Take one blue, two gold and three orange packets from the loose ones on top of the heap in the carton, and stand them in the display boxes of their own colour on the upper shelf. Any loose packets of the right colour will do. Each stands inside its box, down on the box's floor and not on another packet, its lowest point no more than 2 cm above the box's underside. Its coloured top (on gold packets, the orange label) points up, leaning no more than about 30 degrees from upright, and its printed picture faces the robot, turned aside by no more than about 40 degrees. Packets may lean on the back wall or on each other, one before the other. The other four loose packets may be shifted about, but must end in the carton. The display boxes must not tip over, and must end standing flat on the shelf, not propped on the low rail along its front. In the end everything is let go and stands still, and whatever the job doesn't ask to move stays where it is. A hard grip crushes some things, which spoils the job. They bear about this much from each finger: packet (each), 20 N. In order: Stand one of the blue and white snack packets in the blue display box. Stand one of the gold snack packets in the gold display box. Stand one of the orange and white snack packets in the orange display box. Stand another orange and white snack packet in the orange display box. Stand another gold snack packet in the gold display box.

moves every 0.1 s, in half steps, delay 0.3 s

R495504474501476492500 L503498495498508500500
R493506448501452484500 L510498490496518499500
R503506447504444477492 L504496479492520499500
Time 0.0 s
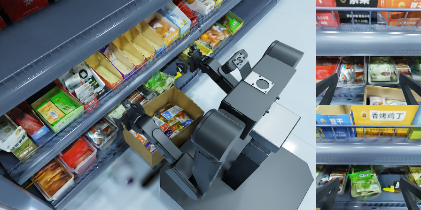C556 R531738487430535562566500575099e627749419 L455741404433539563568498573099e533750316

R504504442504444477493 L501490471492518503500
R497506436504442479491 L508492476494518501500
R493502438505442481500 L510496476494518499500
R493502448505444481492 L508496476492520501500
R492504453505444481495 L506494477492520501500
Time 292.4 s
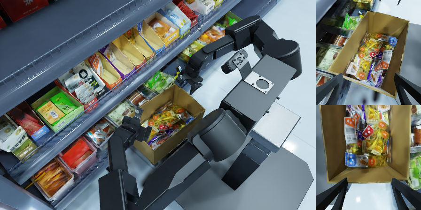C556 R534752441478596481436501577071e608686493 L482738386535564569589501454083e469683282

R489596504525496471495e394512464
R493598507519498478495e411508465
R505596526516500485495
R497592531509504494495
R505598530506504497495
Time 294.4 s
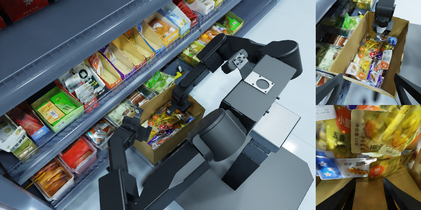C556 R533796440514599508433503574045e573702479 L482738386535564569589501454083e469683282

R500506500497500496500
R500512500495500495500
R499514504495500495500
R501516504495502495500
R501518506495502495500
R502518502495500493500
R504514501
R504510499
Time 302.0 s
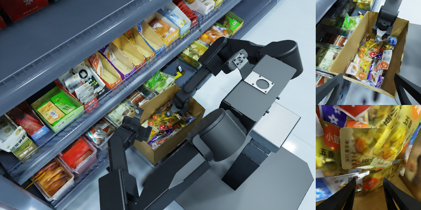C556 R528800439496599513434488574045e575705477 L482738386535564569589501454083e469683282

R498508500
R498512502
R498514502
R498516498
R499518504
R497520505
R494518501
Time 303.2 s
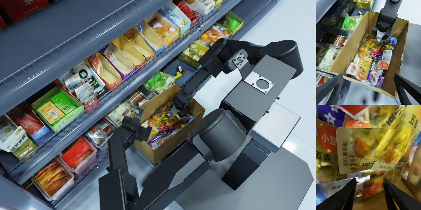C556 R528803440495599512434488574045e575707476 L482738386535564569589501454083e469683282

hold
R498498500
hold
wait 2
R494496501500500502500
R488496502502498502500
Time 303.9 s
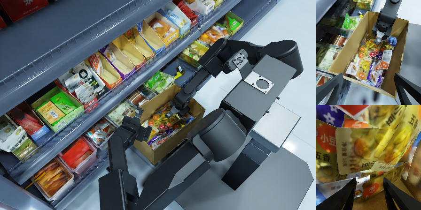C556 R528803440495599512434488574045e575707476 L482738386535564569589501454083e469683282

R487496504503498504500
R487496508505500503500
R487498508505500503500
R485498509505500505500
R489500504
R492500499
R492498499
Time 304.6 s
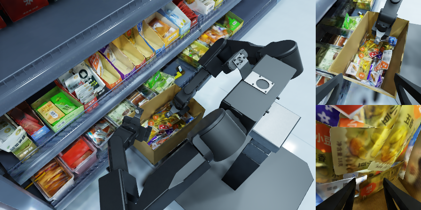C556 R527803441493599515434484574045e575707476 L482738386535564569589501454083e469683282

R492498499
R493498497
R492498499
R493498497
R495498497
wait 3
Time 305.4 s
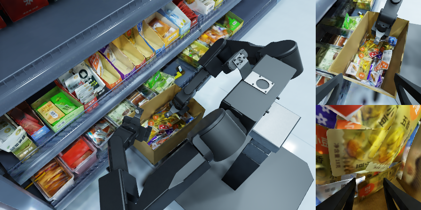C556 R526803441492598516434483574045e574707476 L482738386535564569589501454083e469683282

R494500499
R489500498
R488500502
R490500512502500502500
R493500518
R494498513
R496498513
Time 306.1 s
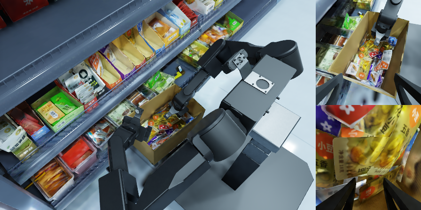C556 R525803439492599515434483573045e573707475 L482738386535564569589501454083e469683282

R496500513
R496498513
R496498513
R496498511
R497500509
R497500509
R497500507
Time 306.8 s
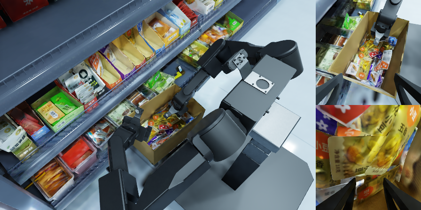C556 R525803440491598516434483573045e573707475 L482738386535564569589501454083e469683282

R497500507
R499500506
R499500506
R499500506
R499500506
R499494504505502503500
R500490500507502505500
R499484492508498509500
R503480481508496511500
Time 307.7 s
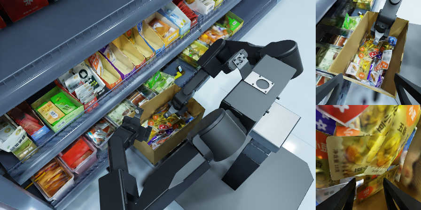C556 R524803441491598516434482573045e573707475 L482738386535564569589501454083e469683282

R507480481511496514500
R511482480511496514500
R519488478510498512500
R522492476510496510500
R523498470508494511495
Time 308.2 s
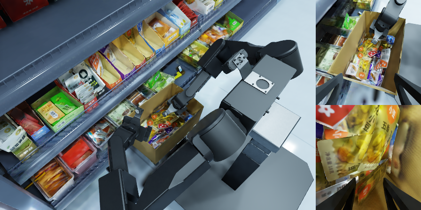C556 R520799445480593530438465570045e573707475 L482738386535564569589501454083e469683282

R522502466508494511495
R528510463
R527512459493496495500e519524495
R521508460491496495500e519520495
R516508465489498498500
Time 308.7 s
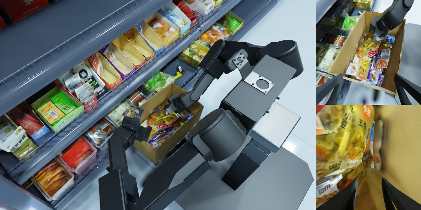C556 R519795449468584545445445563040e574708475 L482738386535564569589501454083e469683282

R500500500500500500500
R500500500
R502502489
R507504482
R507502482
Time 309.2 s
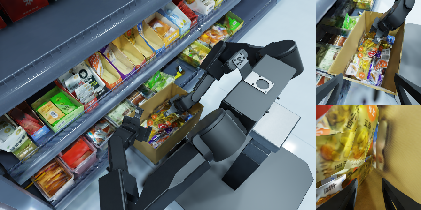C556 R519795448469584545444446563040e575710474 L482738386535564569589501454083e469683282

R507502481494498499500
R507502481494498499500
R509502480
R506502487
R506502491
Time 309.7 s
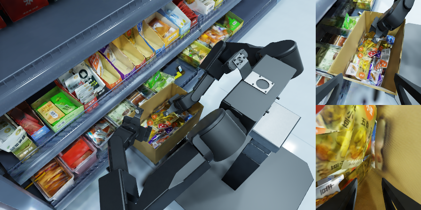C556 R519795448469583546445445563040e575710474 L482738386535564569589501454083e469683282

R505502491
R506502491
R505502495
R506504497
hold
hold
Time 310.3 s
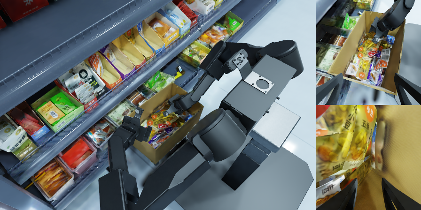C556 R519795447469584545444446563040e575710474 L482738386535564569589501454083e469683282

hold
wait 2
L522518498496506503495
L546538496493514505495
L568548496491518504495
L558536496492514499495
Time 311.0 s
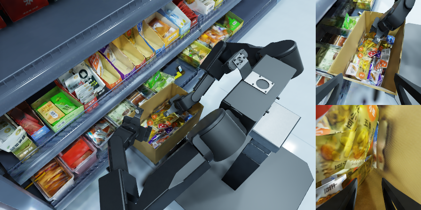C556 R519795447469584545444446563040e575710474 L482739386534564568589502454082e469683282

L554534495494514501495
L554542493493514505495
L572552491488518502495
L558534496492514499495
L550532497494512501495
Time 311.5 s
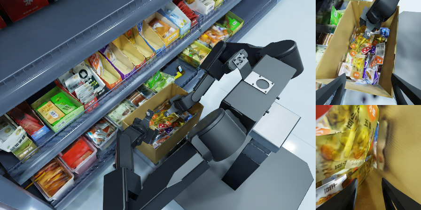C556 R519795447469584545444446563040e575710474 L492748386537571560583504444072e469689285

L553544491491516506495
L572552491491518504495
L556532496496514501495
L540530497496508499495
L524538500496504501495
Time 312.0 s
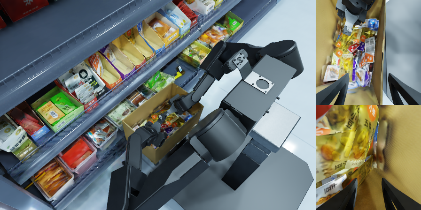C556 R519795447469584545444446563040e575710474 L504758385540577549575503434062e470697290

L527534501496504499495
L514536500496500499495
L500536498496498501495
L502538498496498499495
L504528497496498499495
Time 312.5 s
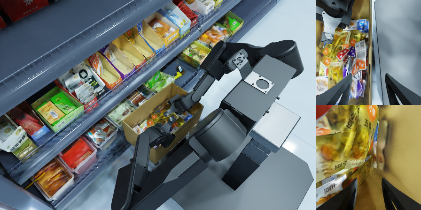C556 R519795447469584545444446563040e575710474 L513764386543578546570502429052e471704295

L501524496
L501526496
L501530496
L502528498
L501528496
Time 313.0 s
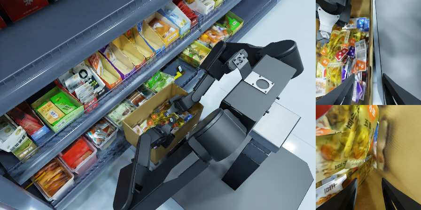C556 R519795447469584545444446563040e575710474 L513768387543578546571502429044e472706296

L499524496e510514500
L501520494
L499514494
L489510496
L489510496
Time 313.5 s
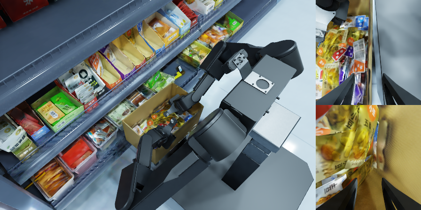C556 R519795447469584545444446563040e575710474 L515772388544578545570501429044e473709297

L491510495
L493508495
L497506496
L498504498
hold
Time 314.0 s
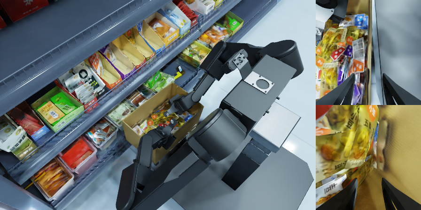C556 R519795447469584545444446563040e575710474 L515773387544578545571501429044e474709297

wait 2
L500500498500500500493
L500500500500500500493
L500500500500500500486
L500500500500500500486
L500500500500500500486
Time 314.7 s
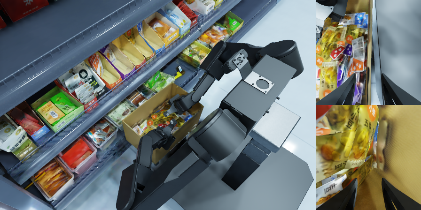C556 R519795447469584545444446563040e575710474 L514774387543579544571500430039e474709297

L500500500500500500492
hold
hold
hold
hold
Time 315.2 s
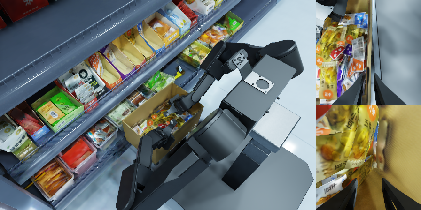C556 R519795447469584545444446563040e575710474 L514774387543579544571500430017e474709297

hold
L500500500500500500494
L500500500500500500494
L500500500500500500491
L500500500500500500493
L500500500500500500495
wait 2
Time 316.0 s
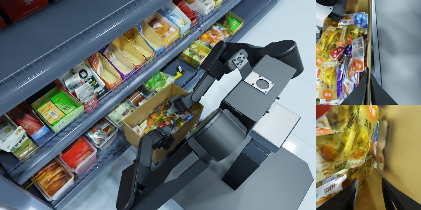C556 R519795447469584545444446563040e575710474 L514774387543579544571500429005e474709297

L500500500500500500514
L500500500500500500496
L500500500500500500495
L500500500500500500495
hold
R505500491495498495500 L497500496
R509502484488498488500 L497498492500502500514
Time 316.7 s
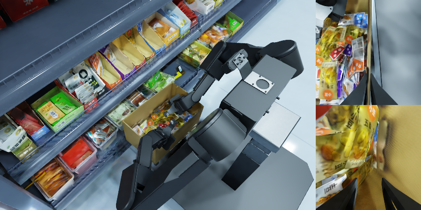C556 R519795447469584545444446563040e575710474 L514774387543579544571501429005e474709297

R509498482483500487500 L496500491500504500496
R499490482484500491500 L494500489500504500495
R499490482482500491505 L489500486498504502495
R497488484484500491505 L487500482
R494486489486500492505 L486500480
R494488487484498491500 L484500480498502502514
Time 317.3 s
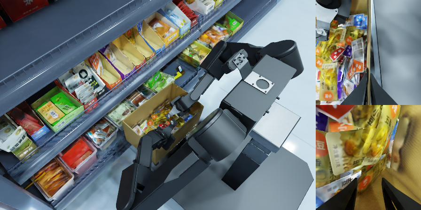C556 R525798442480592534438461568040e576710475 L515773387545578544570501428005e474709297

R494490489486498492500 L485500482498504502496
R489492498491500495500 L485500484498504502495
R488494500491502495500 L490500488498502502495
R488496500493502495500 L489502484
R486498502495502495500 L489502482496502503500
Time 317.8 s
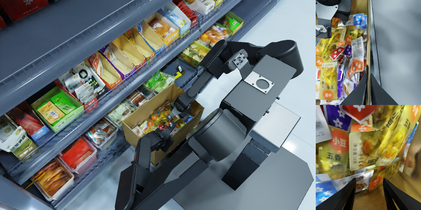C556 R528799437490597520434478572044e576709475 L514773384546578544568501427005e473708295

R484500501493502495500 L487500484498504502514
R480496503 L487500486498502500496
R477492506 L490502488496502503495
R478490504 L492500491496500503495
R478490502 L492500491
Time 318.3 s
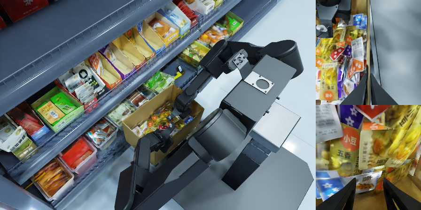C556 R530800435498599512433489573044e576708476 L513773383546577543567501426006e473707295

R478490502 L492502491
R480492502 L492502491
R490496502 L492502491498502502514
L492502491498502502496
L493500493498500500495
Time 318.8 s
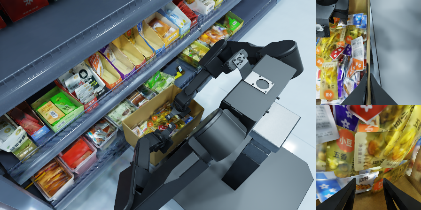C556 R528800435497599513433489574044e575708476 L513773383546577543567501426005e473706294

L496500499498500500495
L495502497
L498502498
L498502498
L498502498500500500514
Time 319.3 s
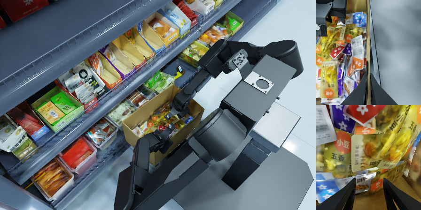C556 R527799435496599513433488574044e575708475 L512773382546578542567501425005e473706294

R499502506 L495502497500500502496
R498506511497500496500 L495502495500500502495
R497508515495500495500 L504498499
R493506519 L504498497502504500500
R492502514 L504498497
R495504509498500498500 L504498497
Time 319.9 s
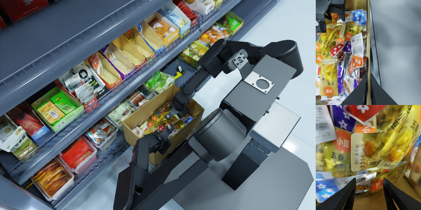C556 R528800436498599510433491573044e575707476 L511774381545579542567501426005e472705294

R495506509495500495500 L503498495502504500496
R494504511 L503500495502504500514
R491500508 L503500495502502500496
R496498499 L504498499502500500495
L507498503
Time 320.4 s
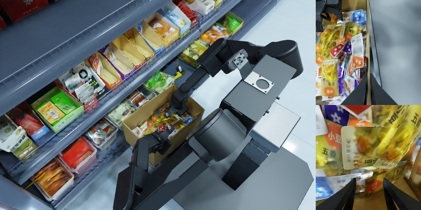C556 R527802439501600508432495574044e574706476 L511774381546579542566502425005e472705294

L507496505
L507496505
L507496505
L507496505
L507498503
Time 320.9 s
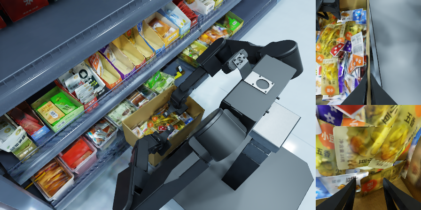C556 R526801439501600508433495574044e573706476 L510774380545579541565502424005e472704293

L506498501
R502506498 L506498501
R502510498 L508500501
R502514500 L508500501
R503518504 L506498501
R505518505 L504498501
R509520503 L504498501
R509522503 L504498501
R511526502
R511526504
